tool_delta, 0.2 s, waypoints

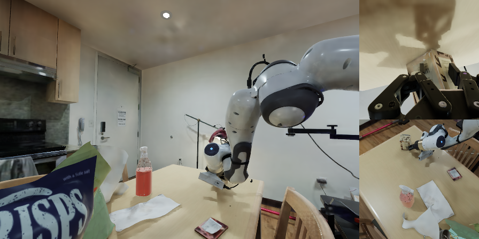R 243 326 919, 27 64 72, -82 -24 52, 46. Camera 364, 0 -4 100, 100 -1 0

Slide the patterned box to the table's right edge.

R481500517499499496501
